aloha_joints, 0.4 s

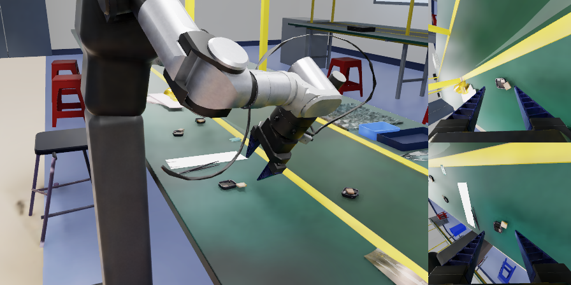R joints -21 -57 20 -91 -92 86 -84, 263 -235 71, -15 55 -82, 9 -82 -57, 70. L joints -18 49 -44 -123 0 103 60, 326 342 71, 43 49 -76, -27 -73 -63, 69. Camera -184 -1137 501, 33 88 -34, 94 -35 0
[-0.312, 0.851, -0.763, -2.148, -0.007, 1.802, 1.053, 0.67, -0.361, -0.989, 0.347, -1.592, -1.603, 1.505, -1.466, 0.68]

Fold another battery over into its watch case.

[-0.313, 0.802, -0.862, -2.099, -0.156, 1.868, 1.009, 0.67, -0.364, -0.937, 0.336, -1.436, -1.692, 1.562, -1.753, 0.68]
